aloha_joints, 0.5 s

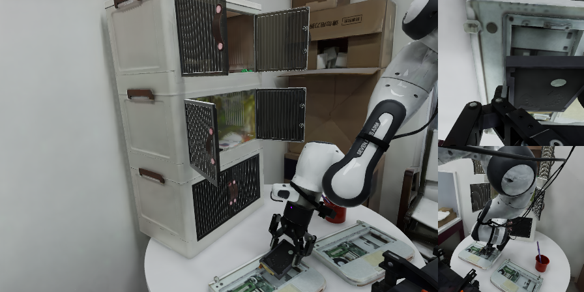R joints -50 71 30 -117 -66 169 -65, 482 27 66, 8 36 -93, -99 -5 -11, 74. Camera 18 501 580, 82 -50 -26, -53 -84 -6
[-0.880, 1.236, 0.521, -2.047, -1.151, 2.955, -1.130, 0.86]

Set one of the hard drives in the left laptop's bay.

[-0.876, 1.256, 0.517, -2.023, -1.173, 2.970, -1.107, 0.39]
